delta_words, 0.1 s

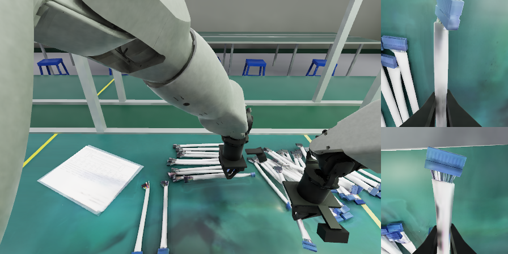R 277 452 283, 0 100 1, -100 0 5, 13. L 128 475 441, 0 100 0, 5 0 -100, 11. Base. Camera 532, 0 54 84, 100 0 0

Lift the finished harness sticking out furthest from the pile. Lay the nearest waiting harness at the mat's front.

R right 0 close 13 L left 1 up 4 near 1 tipaway 0 close 11 B500500500
